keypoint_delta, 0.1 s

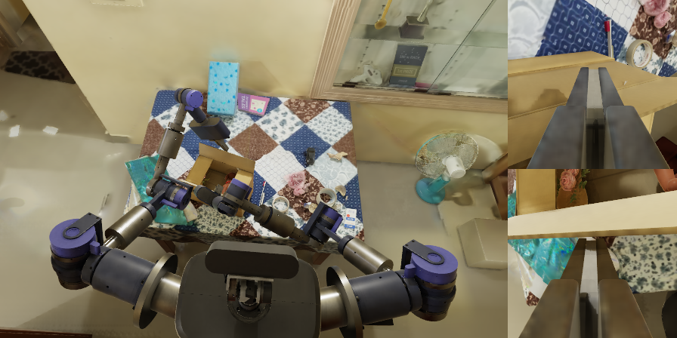R -155 1144 514, -30 81 50, 81 50 -31, 0. L -97 1134 735, 47 87 -17, 81 -50 -31, 0. Camera 1391, 2 87 49, 100 -2 0

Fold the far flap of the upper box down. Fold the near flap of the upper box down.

R512492529499500500499500500 L488500465500500499500500499
